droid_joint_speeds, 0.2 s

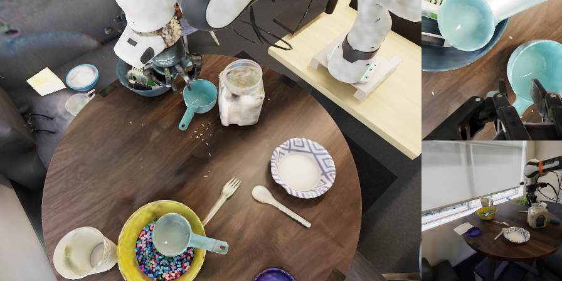R joints -7 32 -11 -69 6 93 -70, 659 -166 94, -13 6 -99, -80 58 14, 32. Camera 886 207 626, -30 -35 -89, -74 67 -1

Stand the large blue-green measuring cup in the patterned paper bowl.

[0.00, -0.01, 0.00, -0.04, 0.00, 0.04, -0.01, 0.64]
